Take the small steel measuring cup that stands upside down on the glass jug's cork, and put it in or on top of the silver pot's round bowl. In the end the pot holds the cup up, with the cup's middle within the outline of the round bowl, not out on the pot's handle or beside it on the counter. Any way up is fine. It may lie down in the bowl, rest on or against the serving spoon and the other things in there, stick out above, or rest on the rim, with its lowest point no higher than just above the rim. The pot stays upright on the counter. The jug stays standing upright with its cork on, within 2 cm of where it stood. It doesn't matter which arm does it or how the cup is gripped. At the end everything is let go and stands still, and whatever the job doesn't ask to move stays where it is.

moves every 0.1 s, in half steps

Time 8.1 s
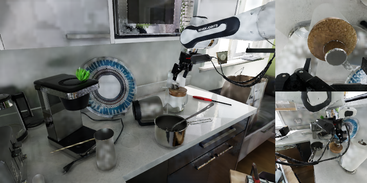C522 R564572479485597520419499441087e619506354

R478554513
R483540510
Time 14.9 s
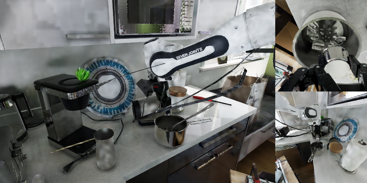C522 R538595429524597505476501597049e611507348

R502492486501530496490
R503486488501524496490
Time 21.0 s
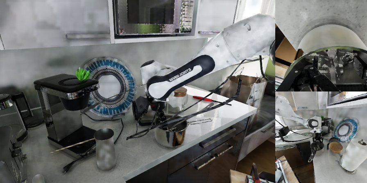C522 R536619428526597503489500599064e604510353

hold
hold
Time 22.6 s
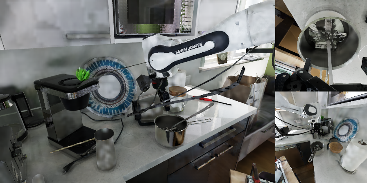C522 R537590427525597503488500599087e611507348

R494504500
R493502502
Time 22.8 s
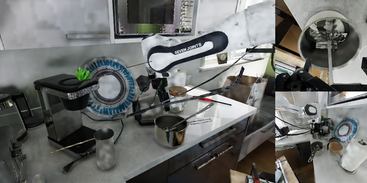C522 R537591427526597503488500599087e610507349

R495502503
hold
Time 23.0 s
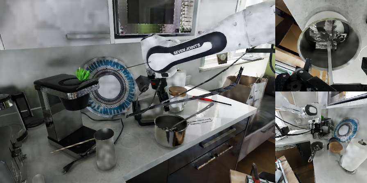C522 R536591427526596503488500599087e609507349

hold
hold
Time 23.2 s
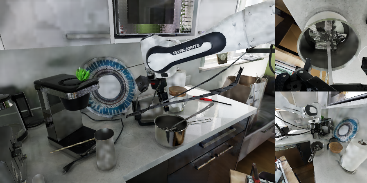C522 R536591428526596503488500599087e609507349

hold
hold
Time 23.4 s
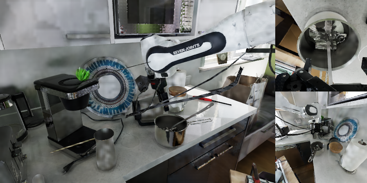C522 R536591428526596503488500599087e609507349

hold
hold
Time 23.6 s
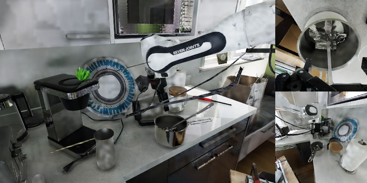C522 R536591428526596503488500599087e609507349

hold
hold
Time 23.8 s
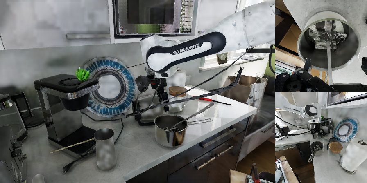C522 R536591428526596503488500599087e609507349

hold
hold
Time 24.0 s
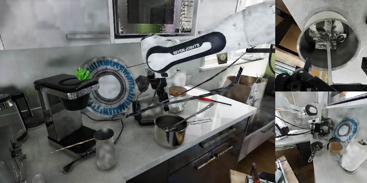C522 R536591428526596503488500599087e609507349

hold
hold
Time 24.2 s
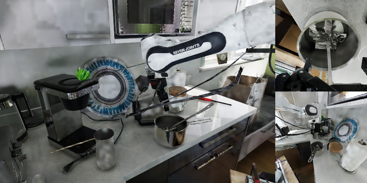C522 R536591428526596503488500599087e609507349

done
